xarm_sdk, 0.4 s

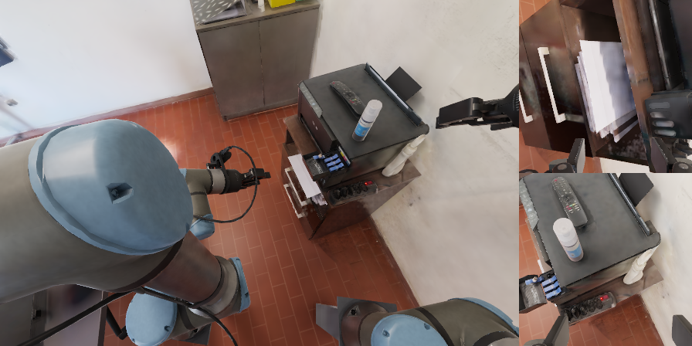R 379 -320 433, 49 0 -87, 1 -100 1, 87. L 417 75 77, 42 -69 -59, 7 -63 78, 60. Camera 70 2 766, 47 11 -88, 12 -99 -6
right.set_servo_cartesian([379.0, -320.0, 433.3, 179.3, -29.0, 0.9])
right.set_gripper_position(846)
left.set_servo_cartesian([416.6, 75.3, 76.6, 127.3, -12.6, 22.3])
left.set_gripper_position(586)

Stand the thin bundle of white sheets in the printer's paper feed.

left.set_servo_cartesian([421.9, 29.7, 10.9, 118.9, -7.7, 24.4])
left.set_gripper_position(530)
